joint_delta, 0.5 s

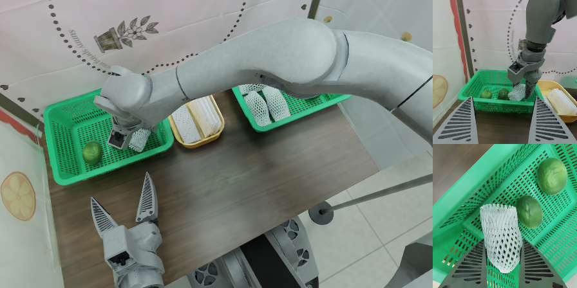R joints 38 14 -117 -61 17 -34 54, 551 160 68, 29 2 -96, 72 65 23, 71. L joints 128 -3 -8 -164 -6 18 -7, 338 249 216, 93 -2 -37, -1 -100 3, 119. Camera 134 108 827, 32 -16 -93, -44 -90 0

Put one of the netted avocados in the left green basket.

R451502521528446508509495
